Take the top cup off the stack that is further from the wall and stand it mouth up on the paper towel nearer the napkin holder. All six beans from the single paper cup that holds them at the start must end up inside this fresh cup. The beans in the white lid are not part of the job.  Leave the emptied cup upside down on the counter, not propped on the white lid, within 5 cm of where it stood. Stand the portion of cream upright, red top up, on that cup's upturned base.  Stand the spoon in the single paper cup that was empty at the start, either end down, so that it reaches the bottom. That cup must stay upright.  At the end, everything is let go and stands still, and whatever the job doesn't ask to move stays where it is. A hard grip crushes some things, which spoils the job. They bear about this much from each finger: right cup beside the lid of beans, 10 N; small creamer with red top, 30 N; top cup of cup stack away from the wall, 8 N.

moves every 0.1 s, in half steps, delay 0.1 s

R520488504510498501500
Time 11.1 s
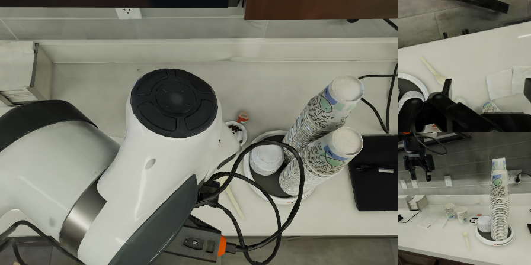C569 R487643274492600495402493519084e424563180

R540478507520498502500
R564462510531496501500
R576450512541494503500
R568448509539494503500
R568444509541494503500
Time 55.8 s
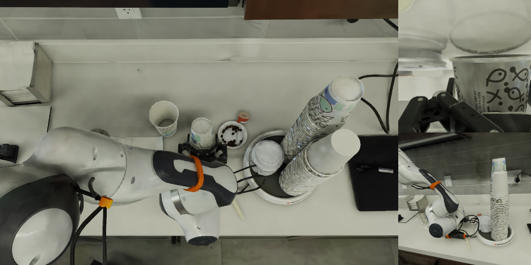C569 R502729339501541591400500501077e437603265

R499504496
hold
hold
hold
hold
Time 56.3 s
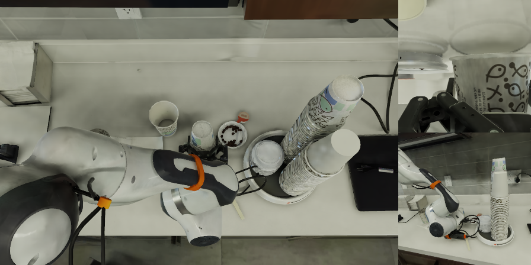C569 R502730338500543590400500500077e437603265

hold
hold
R500498500502500499507
R500498500502500499507
R500498500502500499506
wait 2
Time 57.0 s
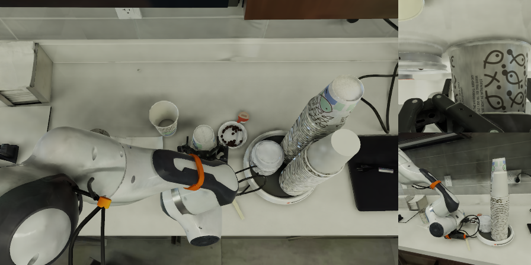C569 R502730338500543590400500500084e436603265

hold
hold
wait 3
R501486482
R502474465
R504452437500502500500
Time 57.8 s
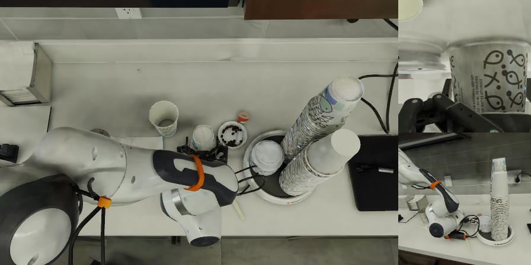C569 R501730337499542591400500499084e436603265

R502430415
R500400406493506504476
R498376408488508507476e474368395
R497358416479514508478e470348360
R496350426473518513488
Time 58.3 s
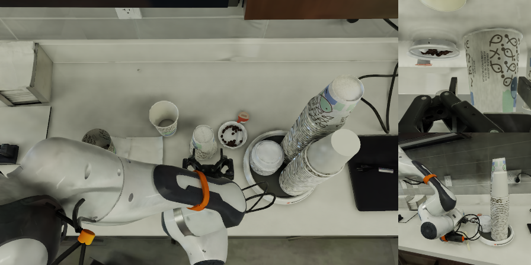C569 R506720323503547588400502502067e436592256

R504350443468522516500
R513352454468526518500
R534380483470526516500
R549406510473524515500
R559434527476522512500
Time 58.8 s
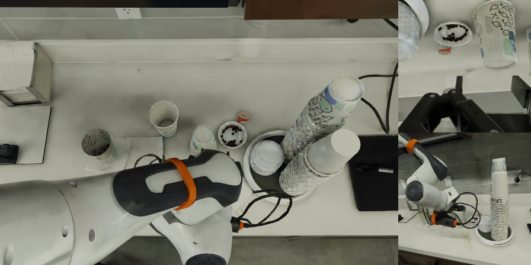C569 R510699314509564577401498514060e432572233

R568464547475520507500
R572488560474520505500
R576504568470520504500
R579526573468520503500
R578542577466522503500
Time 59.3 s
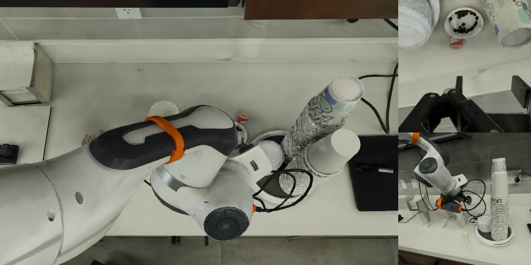C569 R519690322510574566403492524060e432574236

R575550578468522501500
R567562580468520503500e501602613
R562568580470520504500e509606605
R558568579472518502500
R552570578474518503500
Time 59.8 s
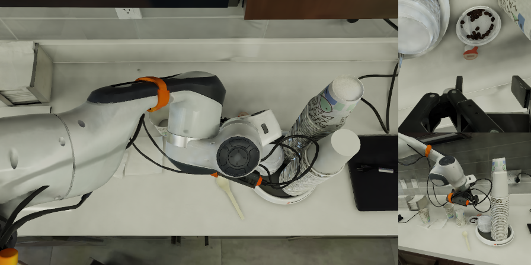C569 R527699335514586550407494535060e429588254

R546572578477518502500
R541568574479518502500
R536550562483514501500
R532542555485512500500
R529532550487510501500
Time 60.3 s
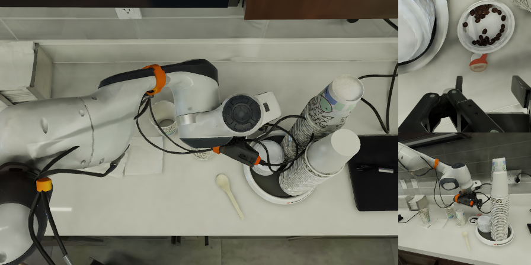C569 R531711344514592537410497543060e430603265

R526524547490510499500
R525518545492508500500
R522514540494508500500
R521512535494506500500
R520508533494506500500
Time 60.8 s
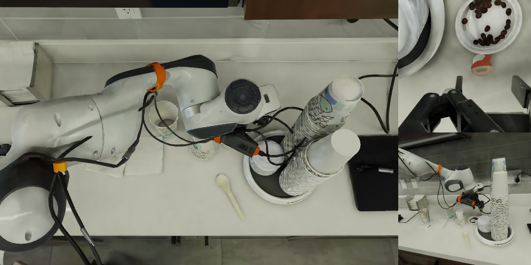C569 R533718349515594531412499547060e432613270

R518506530496506499500
R516506530496506499500
R514504529496506499500
R511500526496504499500
R512496522
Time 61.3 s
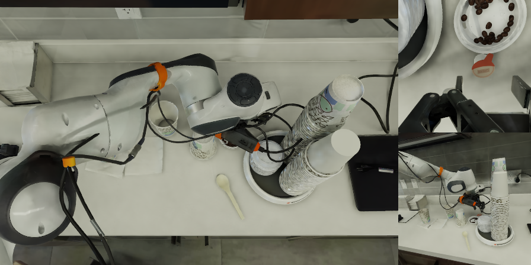C569 R534722352515595528413499549060e434617271

R511492520
R511490518
R510488515
R510488515
R506490514
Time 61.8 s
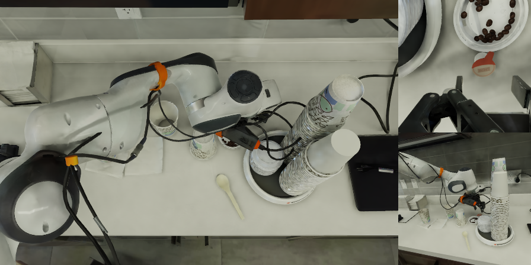C569 R534722353515595527413500549060e435619272

R504496509
R503500505
hold
hold
hold
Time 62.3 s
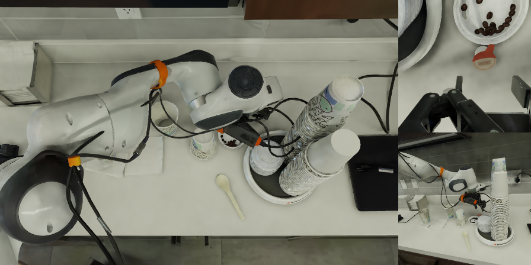C569 R535721354516595526413500550060e436619272

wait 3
R498516501500502500500
R497536503500504500500
R499552504
R503564505501506498500
R508556507503504497500
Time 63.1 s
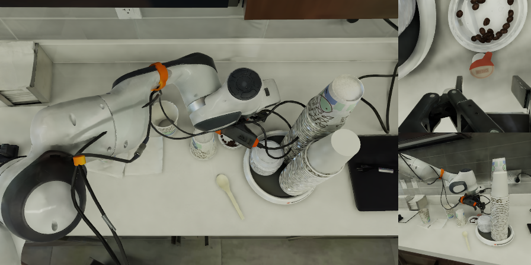C569 R534726354514596525414499551060e436621272

R510546509503504497500
R509532511506504495500
R509522513507502496500
R507514512507502498500
R507510510507502498500
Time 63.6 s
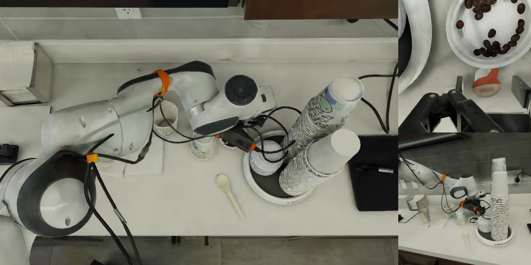C569 R534733354515596524414501552060e437626273

R508506509507502498500
R508502509507502498500
R506502508505502497500
R505502510505502497500
R504502507505502497475
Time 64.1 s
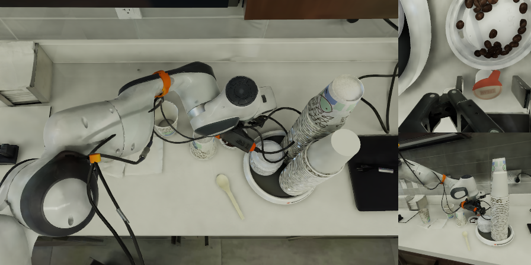C569 R534735354515596524414500552060e438627274

R505502506505502497475
R503502503503500497478
R501500502501498498487
hold
hold
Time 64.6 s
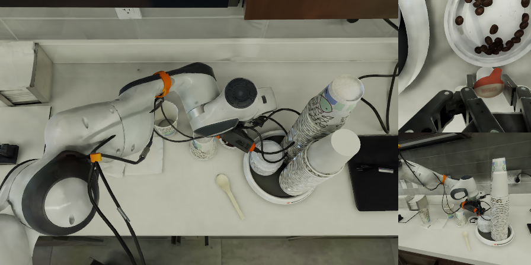C569 R535735355516595526415500553036e438628274

hold
hold
hold
hold
hold
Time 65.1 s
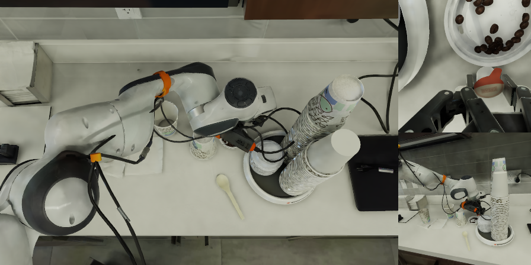C569 R535735355516595526415500552036e438628274

hold
R497472497
R497444495
R478408483
R455382468
R421378444500502506500e431358457
R396384422500502508500e419340441
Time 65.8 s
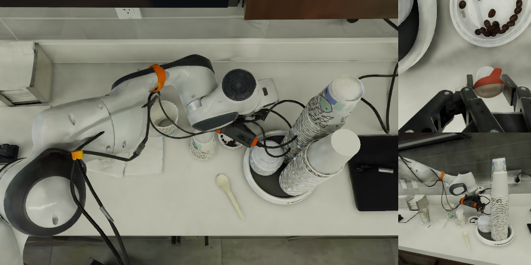C569 R536726356519594527414503552036e435624273

R407422425497502510500
R401430417497500510500
R399430410496500507500
R401434409
R404440416
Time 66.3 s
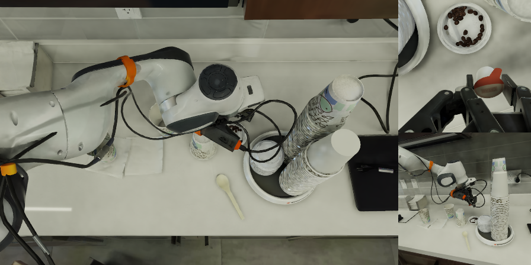C569 R523709349518594527415501553036e422606267

R413452425
R432464434
R444482442
R454494449
R462502458
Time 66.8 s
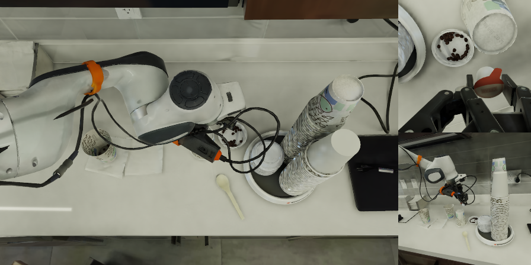C569 R509700339517595527415501552036e412593257

R467504463
R472502469e506462466
R473498471e508464467
R472498473
R471498477
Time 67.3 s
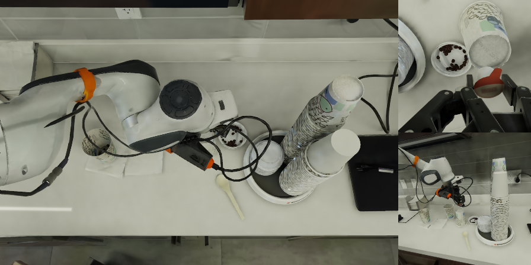C569 R506702335517595526415501552036e410590255

R473498480
R478496483
R483494487
R487494488
R489494488
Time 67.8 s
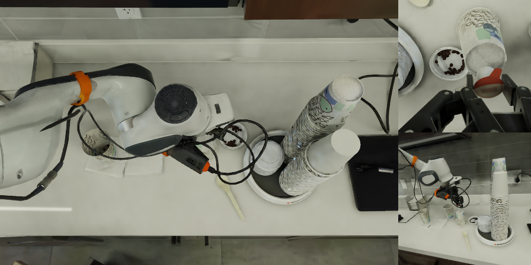C569 R504702333517595526415501552036e410589253

R488494492
R489496495
R492496498
hold
hold
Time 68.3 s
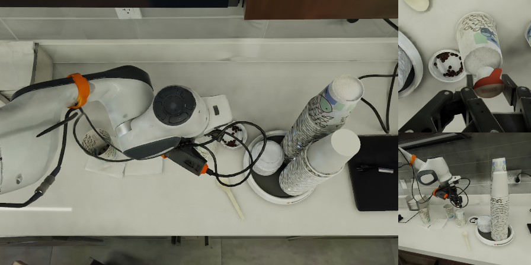C569 R502701332516595526415500552036e411586250

R502504501
R504504501
R504504501
R506502502
R506502502
R506502502
R506502502
R506502502
R504510499
R504518499
R502522499
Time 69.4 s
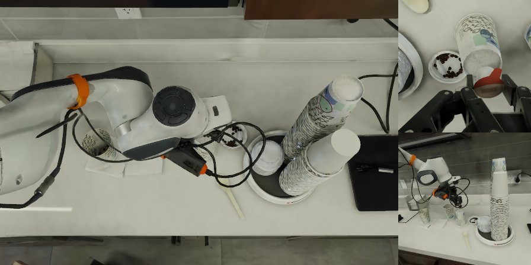C569 R502702331516595526415500552036e412586250

R502524501
R504522501
R504518501
R503512503
R503506503
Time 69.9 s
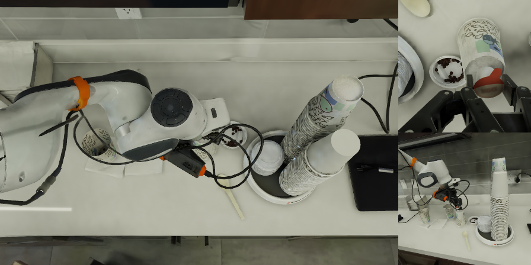C569 R502705331517596524415502552036e411587252

R503504505506500502522
R503502505506500502522
R503504505506500502520
R501504504504498501511
R501504502
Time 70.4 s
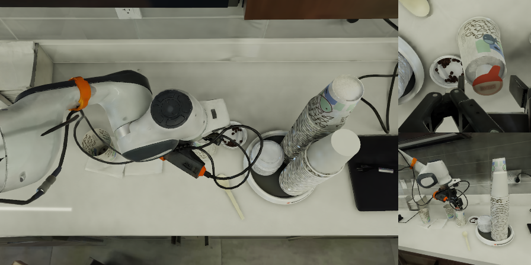C569 R502706331517595525415502553057e411588252

hold
hold
hold
hold
hold
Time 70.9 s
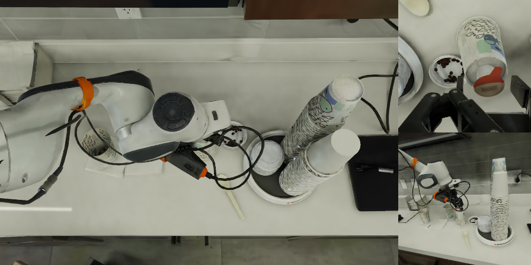C569 R502706331517595526415501552058e412588252

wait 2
R499472502
R499446502
R507432481493490502500
R509430461484480504500
R511458439477470508480
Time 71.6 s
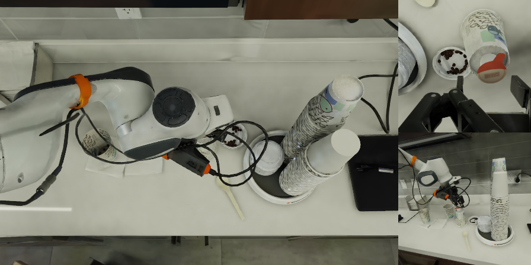C569 R505701331518595526413503550058e411587251

R515486427472462509480
R516510421471458508483
R521522421467458505492
R522530423467458505500
R521536427467456505500e538500507
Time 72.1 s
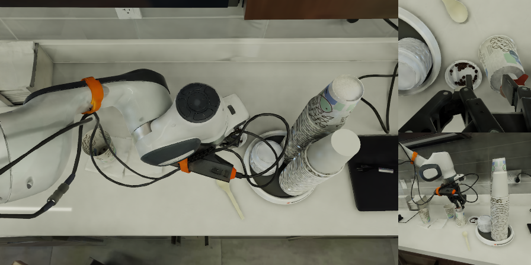C569 R509699321513598516405508530038e415584249

R522542431465456505500e538508513
R523544434465456505500
R524544438465456505500
R526546439466456503500
R528550439464458502500
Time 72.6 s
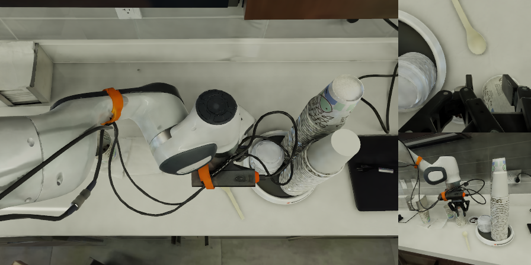C569 R514708308509600500400509498038e422586252

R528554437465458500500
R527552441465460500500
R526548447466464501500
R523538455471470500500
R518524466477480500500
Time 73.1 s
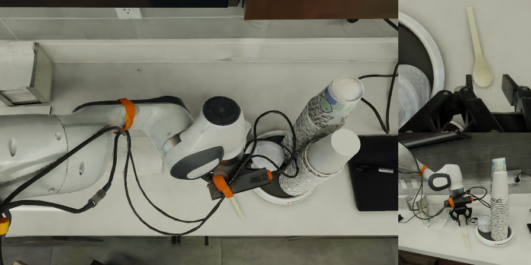C569 R518717299511598486405506471038e424591257

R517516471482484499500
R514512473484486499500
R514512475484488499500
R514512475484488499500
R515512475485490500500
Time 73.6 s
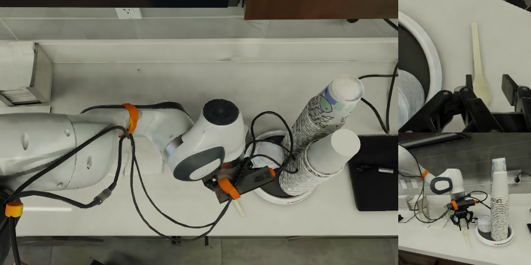C569 R520721296512597480408504461038e425595260

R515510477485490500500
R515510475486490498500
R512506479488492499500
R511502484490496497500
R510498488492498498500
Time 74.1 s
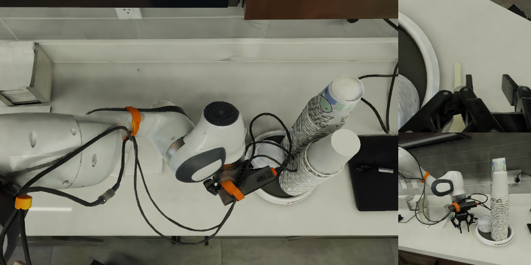C569 R521724293513596476411501455038e425597261

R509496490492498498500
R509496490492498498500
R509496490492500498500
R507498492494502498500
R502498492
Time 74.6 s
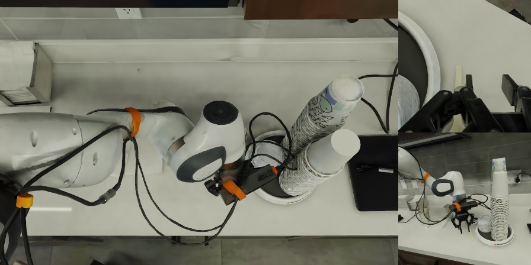C569 R522724293514596474412501453038e425597262

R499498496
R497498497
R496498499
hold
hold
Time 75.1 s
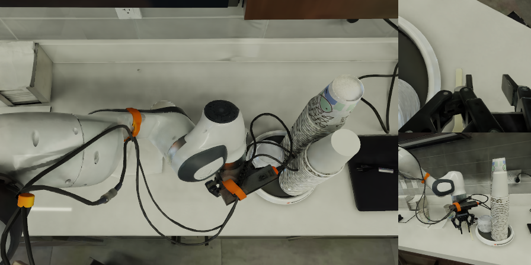C569 R523724292514595473411500454038e426597262

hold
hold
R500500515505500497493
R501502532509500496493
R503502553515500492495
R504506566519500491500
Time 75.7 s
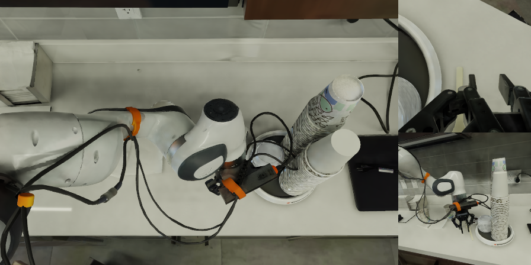C569 R523724293515595473411501454031e426597262

R503508568521502492500
R503508549518502495500
R507508542516502494500
R508508536516502494500
R508508536514502494500
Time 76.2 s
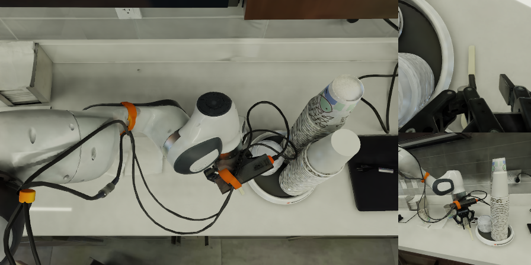C569 R523724302519596481411508454031e425598262

R507510533514502496500
R505510533514502496500
R506510531512500495500
R506508529512500495500
R506508529512502495500
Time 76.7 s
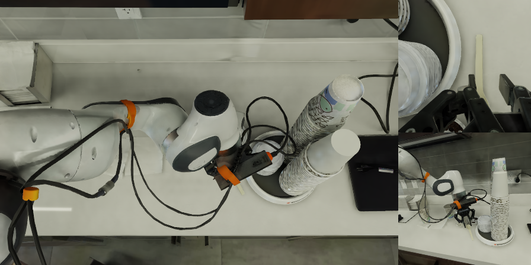C569 R523724307521597485411512455031e426598263

R506508523511502497500
R506508516509502496500
R505508510507500498500
R505506510507500498500
R505506510507500498500
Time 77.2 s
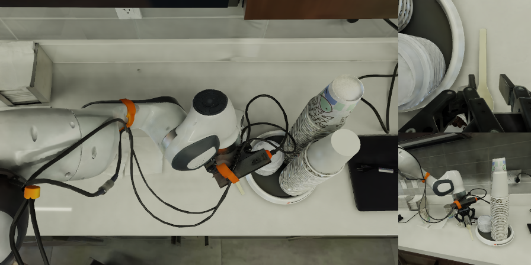C569 R523724309521597487411514456031e426599263

R505506510507500498500
R505506506
R501506502
hold
hold
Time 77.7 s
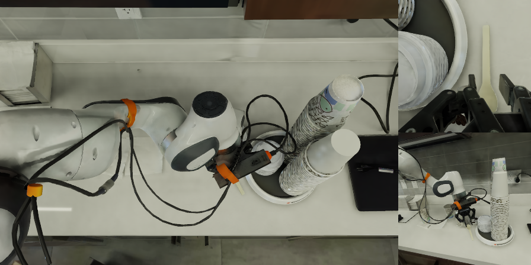C569 R524725310522597490411516457031e426599263

hold
hold
hold
hold
hold
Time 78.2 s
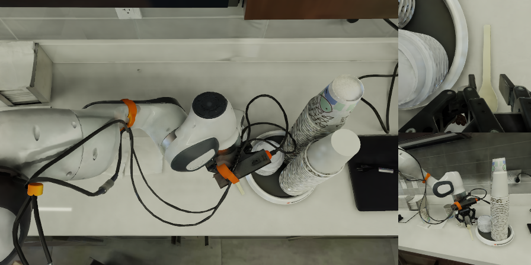C569 R524725310522597490412516456031e426600264

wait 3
R499512498
R499528498
R499544498
R501556498
R505554497
R506548500
R507536504
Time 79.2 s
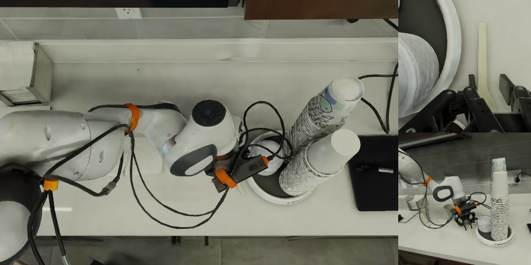C569 R523732309522597490411515456031e427602265

R508528509
R507520510
R509518511
R509512511
R508510509
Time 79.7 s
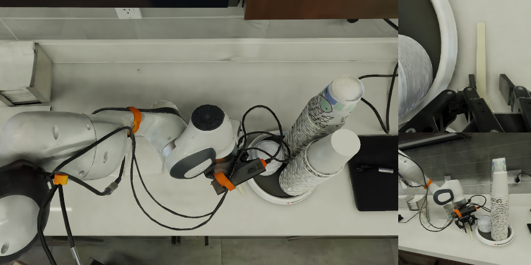C569 R523736308522597490411516456031e428604266

R508508509500500500469
R508508509500500500469
R507508510500500500471
R505506510498500499481
R506506508498500499488
